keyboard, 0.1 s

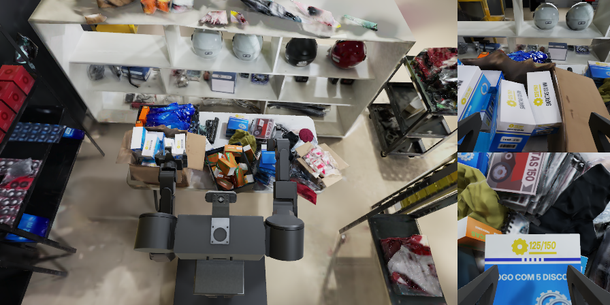R 285 1208 748, 0 86 50, 100 0 -1, 62. L -239 1073 619, -2 34 94, 100 2 1, 99. Camera 1439, 2 87 50, 100 -2 0

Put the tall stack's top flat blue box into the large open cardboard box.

R> x1
